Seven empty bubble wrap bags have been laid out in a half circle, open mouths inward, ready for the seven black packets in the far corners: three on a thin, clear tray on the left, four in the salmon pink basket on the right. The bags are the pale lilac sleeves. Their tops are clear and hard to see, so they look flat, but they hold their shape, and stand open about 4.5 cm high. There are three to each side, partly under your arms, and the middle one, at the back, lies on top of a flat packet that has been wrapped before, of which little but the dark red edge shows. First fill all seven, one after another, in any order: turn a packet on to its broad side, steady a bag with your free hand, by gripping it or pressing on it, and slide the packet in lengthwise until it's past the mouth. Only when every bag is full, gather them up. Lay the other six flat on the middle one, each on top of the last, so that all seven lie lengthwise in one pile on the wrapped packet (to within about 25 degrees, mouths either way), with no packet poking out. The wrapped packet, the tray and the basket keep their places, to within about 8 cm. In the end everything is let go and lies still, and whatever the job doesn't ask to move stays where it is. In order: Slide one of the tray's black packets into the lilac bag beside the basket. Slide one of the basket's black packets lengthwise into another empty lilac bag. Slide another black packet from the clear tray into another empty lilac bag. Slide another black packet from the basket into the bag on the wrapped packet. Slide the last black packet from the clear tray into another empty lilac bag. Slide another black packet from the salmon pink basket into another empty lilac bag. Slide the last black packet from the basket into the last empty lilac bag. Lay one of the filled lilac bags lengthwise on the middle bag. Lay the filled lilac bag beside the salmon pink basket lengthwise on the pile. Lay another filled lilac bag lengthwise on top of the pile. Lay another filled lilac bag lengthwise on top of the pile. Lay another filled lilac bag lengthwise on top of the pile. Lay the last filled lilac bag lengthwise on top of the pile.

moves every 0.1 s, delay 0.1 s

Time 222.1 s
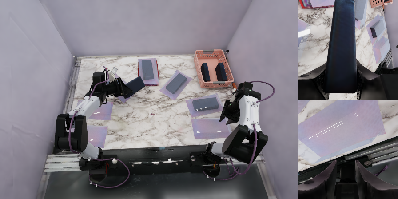C561 R607713334504600508591500458033 L476704377575541553561426471034

L536497457483512495490
L530496463485510495490
L530497462484511496490
L530496462483510496490
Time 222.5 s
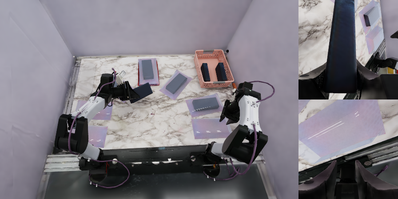C561 R607713334504600508591500458033 L486705369580544541557422473034

L533496459482511496490
L528495465484510496490
L530494464484510496490
L530494465483510496490
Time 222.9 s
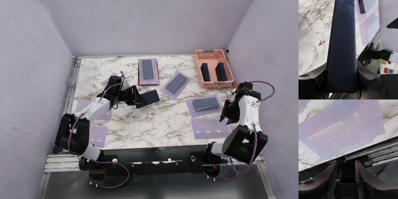C561 R607713334504600508591500458033 L496706360583547529554419477034

L534495463481511496490
L529496468483510496490
R500505500 L530495468482511497490
R500510500 L531493469482511496490
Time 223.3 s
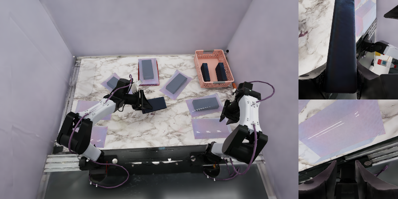C561 R607713334504600508591500458033 L505707352586549516551416482034

R500515499 L535491466482511496490
R500515500 L529491470484510496490
R501516502 L530490468484511496490
R502516504 L532488471484511495490
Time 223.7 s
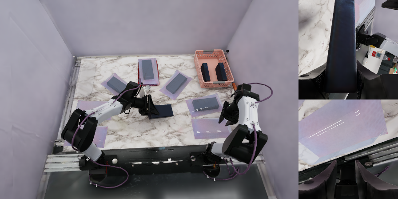C561 R606716333503600506591500458033 L514709343587550503550414489034

R502519503 L536488470483511495490
R502516503 L530488474485510495490
R502516504 L530496474486510495490
R503517505 L529503479487509494490
